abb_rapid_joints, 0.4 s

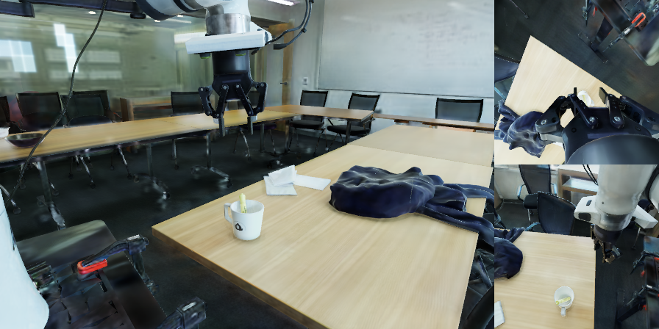R joints 12 -4 5 -141 -9 135 -21, 445 113 334, 0 -12 -99, -68 73 -9, 56. Camera 72 -384 451, 60 74 -29, 78 -63 1
MoveAbsJ [11.8,-4.0,5.2,-141.2,-9.0,134.5,-20.9], vmax, fine, tool0;
g_MoveTo 55.8;

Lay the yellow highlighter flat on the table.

MoveAbsJ [13.1,23.4,8.4,-122.2,-8.9,144.5,-34.2], vmax, fine, tool0;
g_MoveTo 56.5;
